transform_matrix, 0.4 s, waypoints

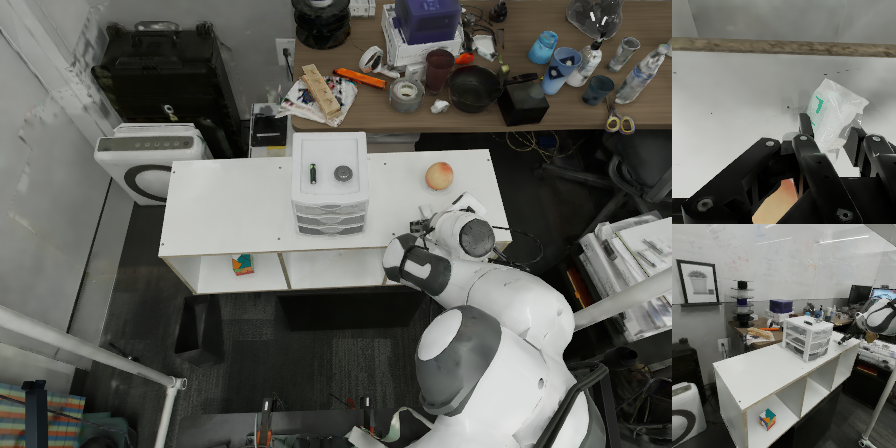R 642 -260 320, 52 4 -85, -8 100 0, 28. Camera 128 -20 1315, 46 0 -89, 0 -100 0
matrix: -0.849 -0.077 0.523 0.642 -0.065 0.997 0.041 -0.260 -0.525 0.001 -0.851 0.320; gripper: 0.028

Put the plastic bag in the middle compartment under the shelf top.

matrix: -0.851 -0.064 0.522 0.634 -0.051 0.998 0.040 -0.261 -0.523 0.007 -0.852 0.360; gripper: 0.000
